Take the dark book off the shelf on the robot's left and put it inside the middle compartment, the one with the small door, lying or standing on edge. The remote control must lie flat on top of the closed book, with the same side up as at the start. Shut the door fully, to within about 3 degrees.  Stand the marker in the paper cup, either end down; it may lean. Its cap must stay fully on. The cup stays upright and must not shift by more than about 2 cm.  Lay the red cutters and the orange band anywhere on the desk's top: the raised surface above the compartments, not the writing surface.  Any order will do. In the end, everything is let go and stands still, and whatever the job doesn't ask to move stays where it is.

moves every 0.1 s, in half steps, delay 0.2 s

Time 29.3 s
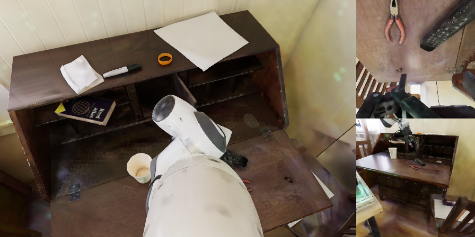C557 R542675329558581508481503598078e503556225

R521544460509512504500
R522546462509510504500
R525548467509510504500
R529552468512510503500
R531556469510508502500
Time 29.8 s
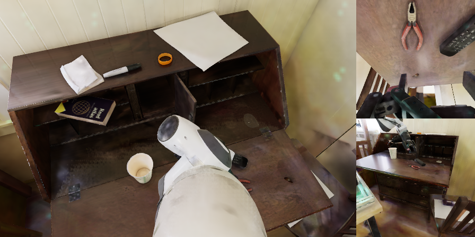C557 R546683320559581505490501599078e503556225

R525542482508506502500
R523540489508504502500
R522538495508502502500
R519532499508502502500
R521532499506502501500
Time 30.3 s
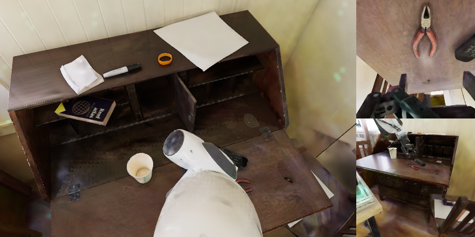C557 R549691315559581504494499600078e502557228

R520528503506500501500
R517528504506500501500
R516524504506500501500
R515522506506500501500
R513522505505500503500
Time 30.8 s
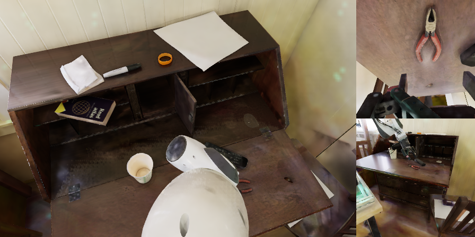C557 R551695314560580504495499600078e499559231

R513524507507500504500
R513520507507500504500
R509516506505500503500
R507512506
R504508507505500503500
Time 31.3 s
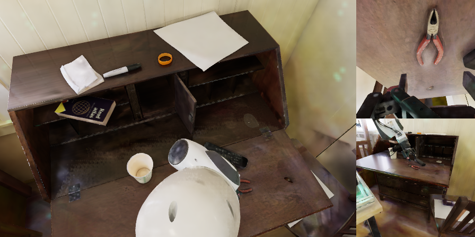C557 R552698314560580504495498600078e497560234

R504506509505500503500
R504506509505500503500
R505504505
R505502503
R503500503
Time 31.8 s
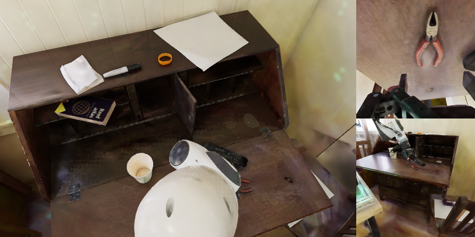C557 R552699314559580505494497600078e496561235

hold
hold
hold
hold
hold
hold
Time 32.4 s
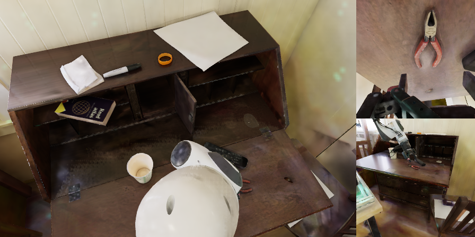C557 R553699315559581506495496600078e496561235

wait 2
R504514501
R508532502
R512544501
R517552498
R515544498
R512540501
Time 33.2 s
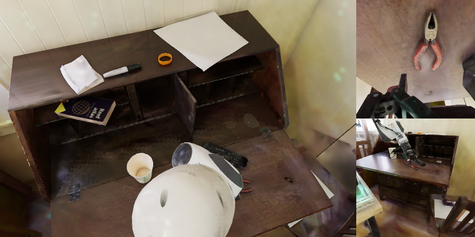C557 R554703315559580507493496600078e493563238

R507534504
R507532506
R505526505
R505526505
R503526505
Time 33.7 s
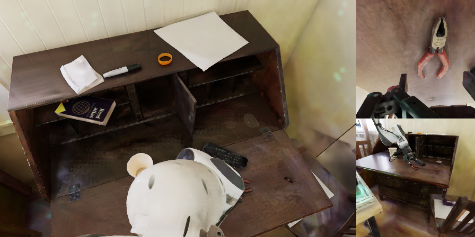C557 R556708314560580507493497600078e490567243

R503528505
R501526502501506502500
R501522502501506502500
R499516504
R497514503
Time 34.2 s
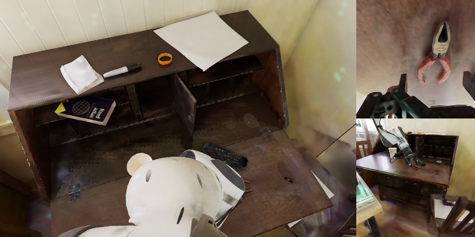C557 R557711314560580507493496600078e489569246

R497512503
R498512501
R498510501
R500506502
hold
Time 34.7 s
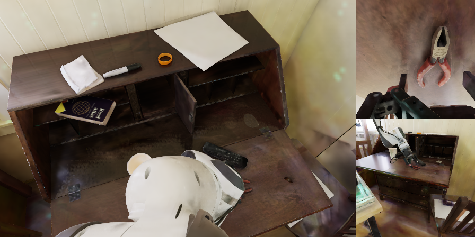C557 R557712315560580507495496600078e488570247

hold
hold
hold
hold
R500498498498498501460
R500498498498498501460
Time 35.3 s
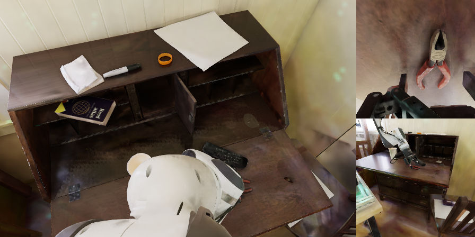C557 R557712315559580506496495600078e489571247

R500498498498498501460
R500498498498498500460
R498498500500500500460
R497494497500500500460
R497494497500500500460
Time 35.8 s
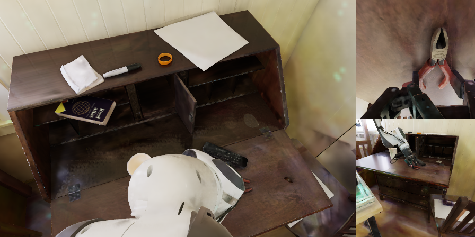C557 R557712315559580506495496600047e489571247

R497494497500500500460
R497494497
R497494497
R497494497
R499494498
R495476497
R493456496
R488424507498496501490
R486398515498492501490
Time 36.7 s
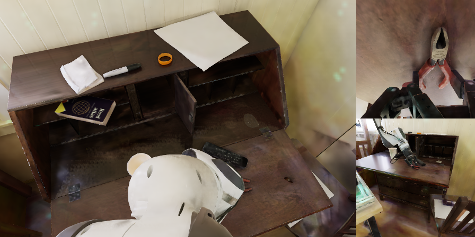C557 R556711316559581507495496600047e490569245

R478380540495484505490
R470372562494476507490
R466374584492468506490
R461380597492464506490
R454390606491458504490
